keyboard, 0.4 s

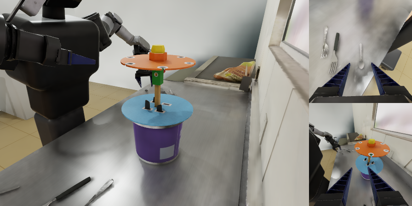R -166 86 446, 64 26 72, 75 0 -67, 50. L -52 386 1129, 14 71 -69, -98 0 -19, 69. Camera 424, 0 41 91, 100 0 0

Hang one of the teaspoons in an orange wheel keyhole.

L> a1 f15 w2 x29
